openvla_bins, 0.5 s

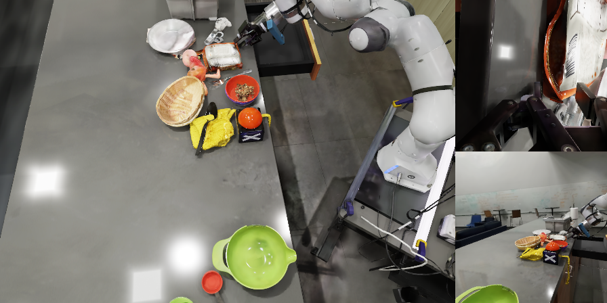R 49 -491 1371, -78 51 37, -53 -22 -82, 39. Camera 1033, 0 -45 -89

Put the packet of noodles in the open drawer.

128 128 128 128 126 128 115
